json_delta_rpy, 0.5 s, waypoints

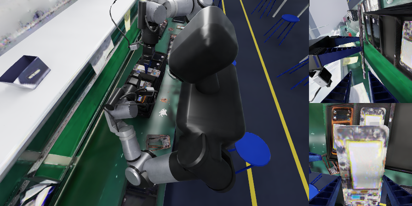R 293 -242 372, 14 25 -96, 1 -97 -25, 74. L 322 -167 394, 0 -97 -26, 21 25 -94, 32. Camera 127 285 884, 12 -50 -86, -97 -23 0

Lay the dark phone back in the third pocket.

{"right": {"position": {"x": 40.0, "y": -67.7, "z": -60.8}, "rotation": {"roll": -10.8, "pitch": 5.8, "yaw": -3.7}, "grip": 0.33}, "left": {"position": {"x": -0.3, "y": 0.6, "z": -1.0}, "rotation": {"roll": 2.7, "pitch": -32.5, "yaw": -9.4}, "grip": 0.31}}
